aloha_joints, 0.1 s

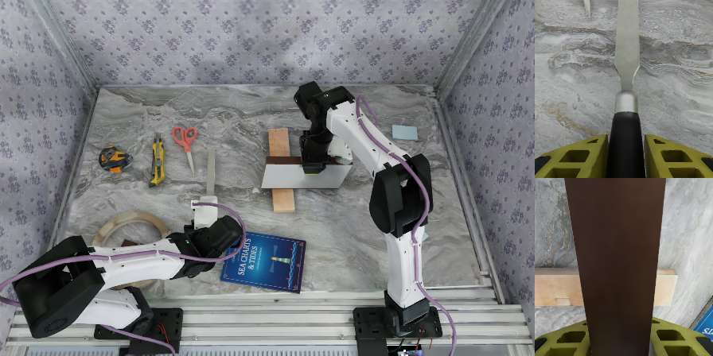R joints 24 121 111 -76 -7 112, 373 -105 127, -1 13 -99, -100 -6 0, 22. L joints -56 77 27 -9 -40 -46, 242 152 60, 75 6 -66, 6 -100 -3, 20. Camera -144 3 971, 49 0 -87, 0 -100 0
[-0.977, 1.351, 0.464, -0.154, -0.698, -0.798, 0.22, 0.427, 2.119, 1.936, -1.335, -0.123, 1.953, 0.24]

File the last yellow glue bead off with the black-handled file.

[-1.076, 1.224, 0.406, -0.383, -0.809, -1.009, 0.00, 0.430, 2.121, 1.924, -1.322, -0.120, 1.971, 0.00]
